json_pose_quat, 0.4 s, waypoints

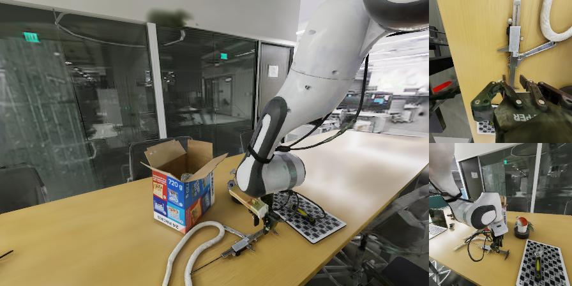R 472 76 44, 0 -1 -100, 99 13 0, 44. Camera 65 431 531, 88 -38 -29, -41 -91 -3
{"arm": {"position": [0.472, 0.076, 0.044], "rotation": [0.003, 0.661, 0.750, 0.000], "gripper": 0.044}}

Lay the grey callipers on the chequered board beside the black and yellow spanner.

{"arm": {"position": [0.477, 0.075, 0.016], "rotation": [0.003, 0.666, 0.746, 0.004]}}
